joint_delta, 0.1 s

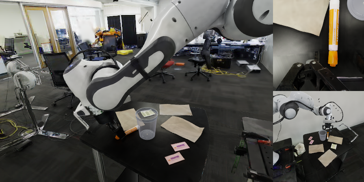R joints 7 59 12 -67 -26 108 -37, 679 112 21, -19 -31 -93, -88 47 2, 61. Camera 370 534 456, 41 -81 -42, -90 -43 -5

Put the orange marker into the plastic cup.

R497497497490499521512458
